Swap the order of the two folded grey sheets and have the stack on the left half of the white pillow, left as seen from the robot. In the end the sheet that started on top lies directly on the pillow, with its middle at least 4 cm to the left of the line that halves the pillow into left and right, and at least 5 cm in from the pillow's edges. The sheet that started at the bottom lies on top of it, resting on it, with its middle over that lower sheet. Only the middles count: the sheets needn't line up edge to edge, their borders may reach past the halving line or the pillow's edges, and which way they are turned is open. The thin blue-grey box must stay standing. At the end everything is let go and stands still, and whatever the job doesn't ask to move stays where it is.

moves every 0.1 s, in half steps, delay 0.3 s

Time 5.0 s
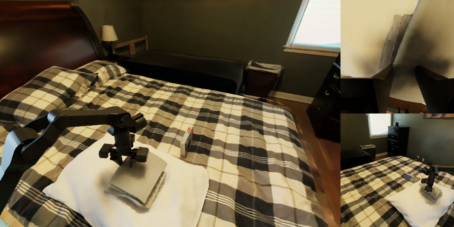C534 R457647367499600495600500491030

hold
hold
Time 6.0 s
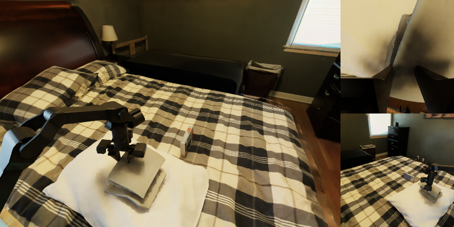C534 R450646372500600495600499491030

R350512566500508500490
R361512550500506500490
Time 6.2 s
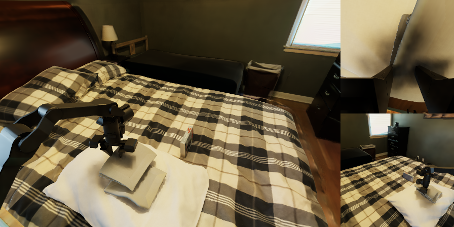C534 R438647381500600494599499488030

R388508533500506500490
R432506517
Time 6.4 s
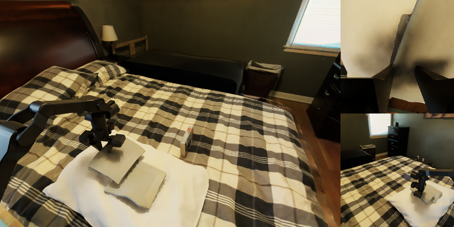C534 R422649388501600494599498485030

R473504506
R495500502
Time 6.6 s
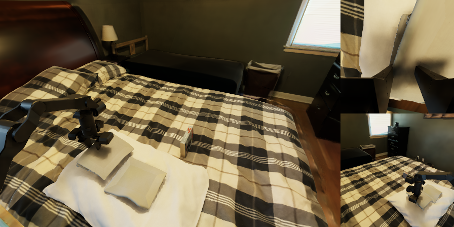C534 R410649391501600494599498483030

hold
hold
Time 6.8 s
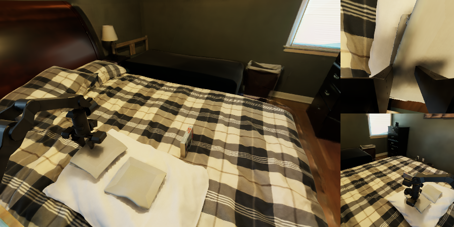C534 R407650392501600494598498483030

hold
hold
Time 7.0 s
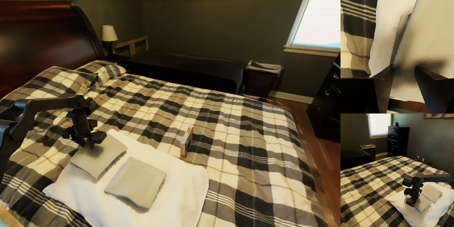C534 R407650392501600494598498482029

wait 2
R500512500
R500526500
R501532498
R500532500
R501524498
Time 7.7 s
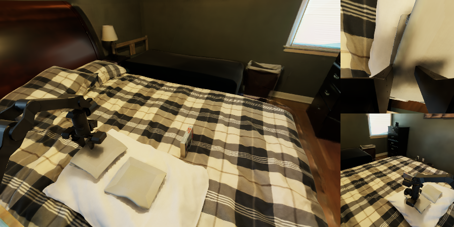C534 R407652392501600494598498482029

R500520500
R501516498
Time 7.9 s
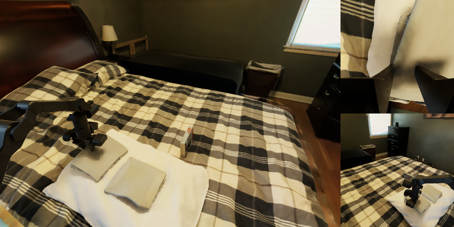C534 R407655392501600494598498482029

R499510497500500500517
R501506498500500500518
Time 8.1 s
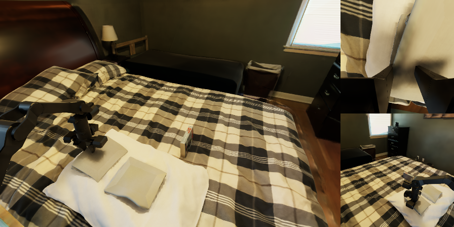C534 R407657392501600494598498482029

R500500500500500500517
hold
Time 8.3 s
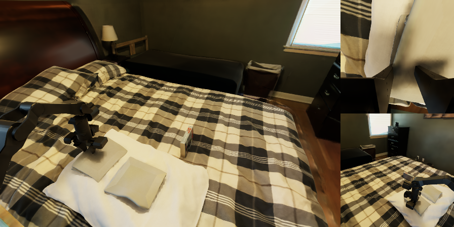C534 R407658392501600494598498483038

hold
hold
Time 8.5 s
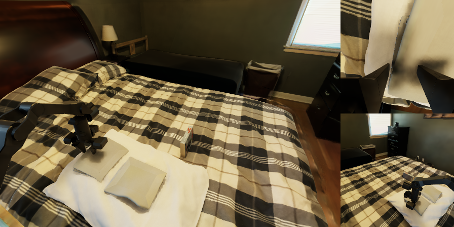C534 R407658392502600494598497483046

hold
hold
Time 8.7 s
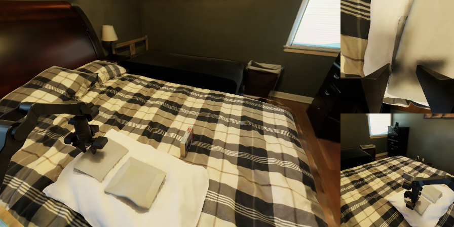C534 R407658392502600494598497482044

R500490500
R500476500
R500470500500500500513
R502466501500500500513
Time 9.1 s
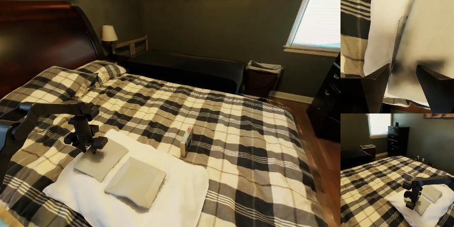C534 R407657392502600494598497482044

R502466501500500500505
R502468501
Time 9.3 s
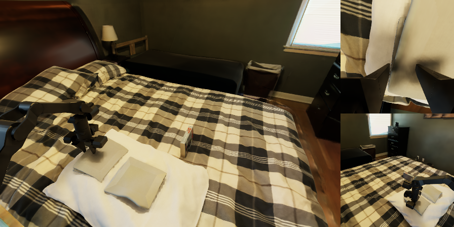C534 R407655392502600494598497482053

R502468501
R502468501
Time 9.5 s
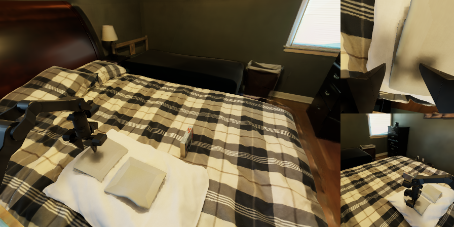C534 R407651392501600493598498483056

R501476498
R500488500
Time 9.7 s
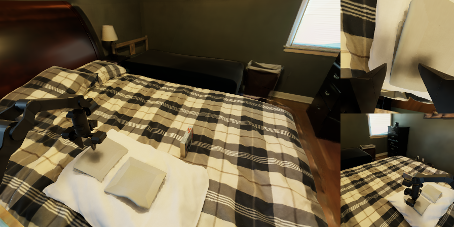C534 R407649392501600493598498482056

hold
hold
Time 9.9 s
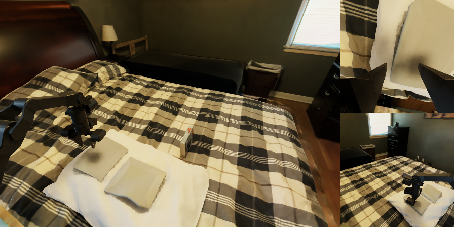C534 R407646392501600494598498482056

hold
hold
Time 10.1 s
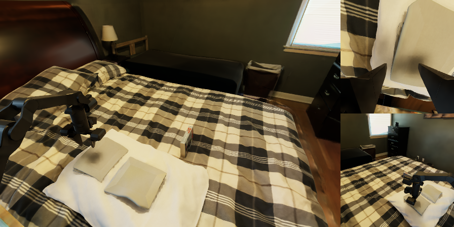C534 R407646392501600494598498482056

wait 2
R523498492
R580498471500502500500
R644498438500506500500
R678500404501508498500
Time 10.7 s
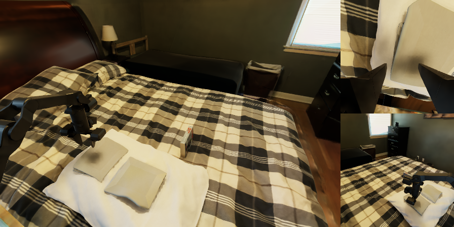C534 R408646392501600494598498483056

R673500385501508498500
R639500388500506500500
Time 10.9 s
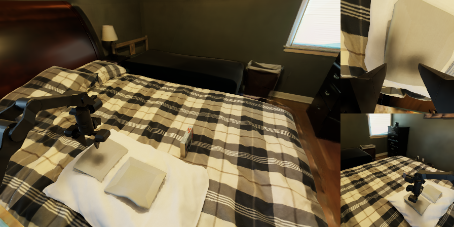C534 R421645386500600494598498481056

R586500421
R533500468
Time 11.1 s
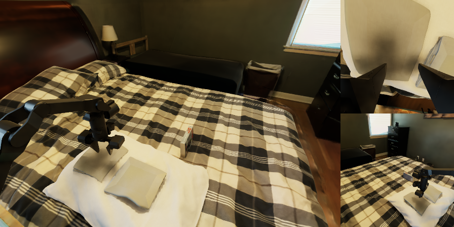C534 R439645375500600495597499478056

R504502495
hold
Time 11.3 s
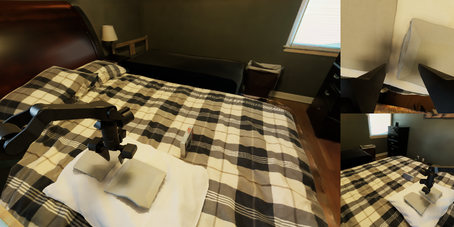C534 R450645365500600494597499477056

hold
hold
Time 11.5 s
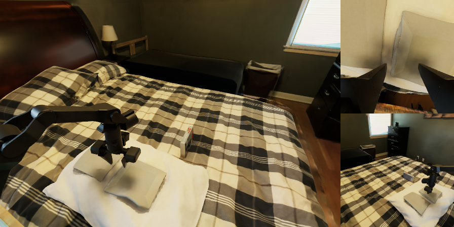C534 R450645365500600495597499477056

hold
hold
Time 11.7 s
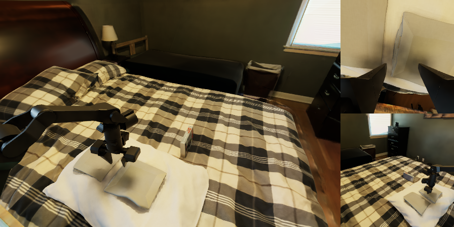C534 R450645365500600495597499477056

R498512499
R498524499
R496530498
R498530499
R498530499
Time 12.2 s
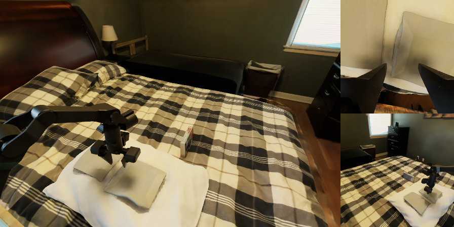C534 R450647365500600495597499477056

R498530499
R498528499
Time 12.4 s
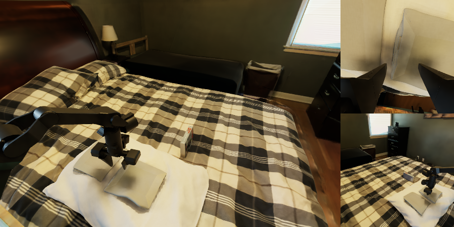C534 R449650365500600495597499477056

R498528499
R501528498
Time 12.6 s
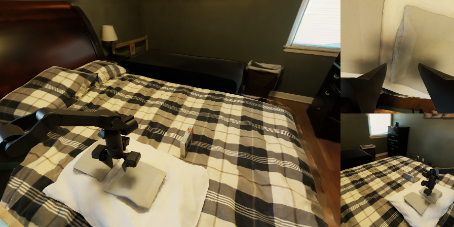C534 R449653365500600495597499477056

R499530497
R498524499
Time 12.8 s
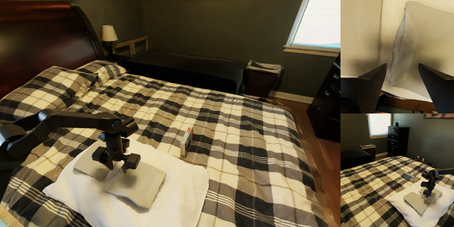C534 R449656365500600495597499477056

R501520498
R499512497497502501460
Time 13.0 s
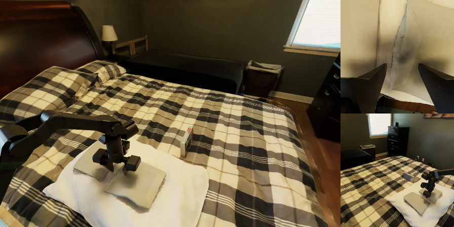C534 R449659365500600495597499477056

R498508499497502501460
R496504498499502502460
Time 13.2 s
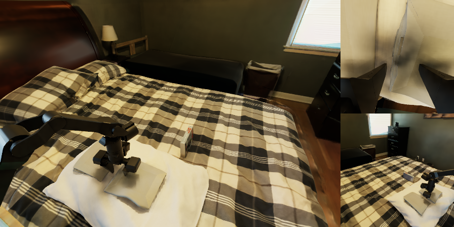C534 R449660365500600495597499477056

R499504497500500500475
R498504499500500500475
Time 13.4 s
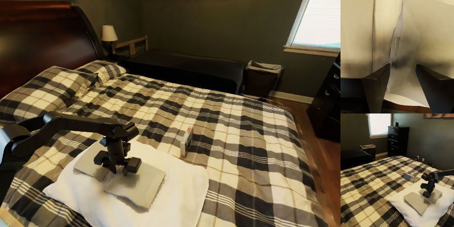C534 R449660365500600495597498476026

R498504499499500502475
R502494496
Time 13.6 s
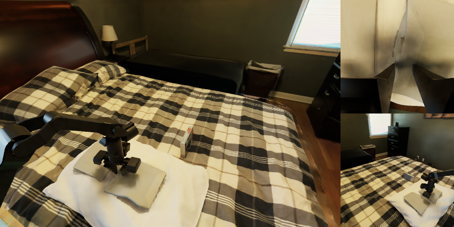C534 R449660365500600495597498476026

R500484496
R496478498
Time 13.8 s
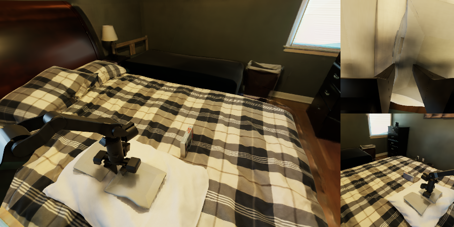C534 R449660365500600495597499476026

R500470500
R502468501
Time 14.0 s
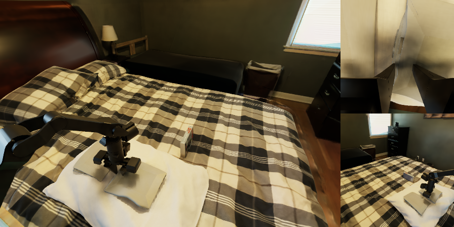C534 R449659365500600494597499476026

R502466501
R502468501
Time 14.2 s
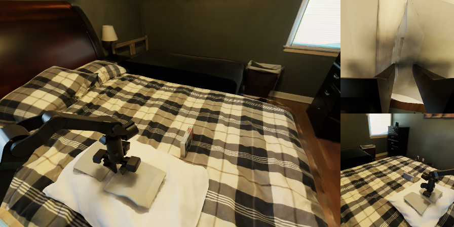C534 R449656365499600494597499476026

R500468500
R500470500
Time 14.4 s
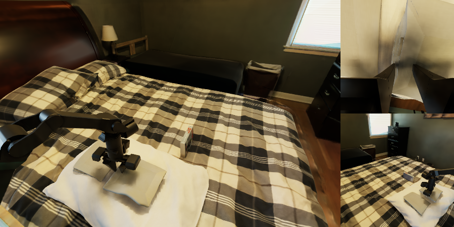C534 R449653365499600494597499476026

R500470500
R502484501
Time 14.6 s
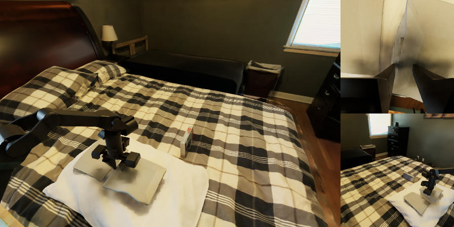C534 R449651365499600494597499476026

R502494501
hold
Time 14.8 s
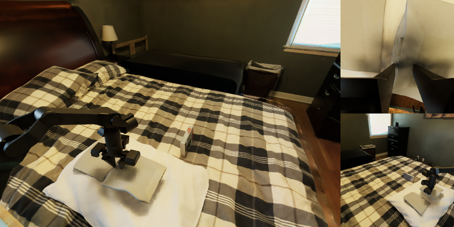C534 R449648365499600494597499476025

hold
hold
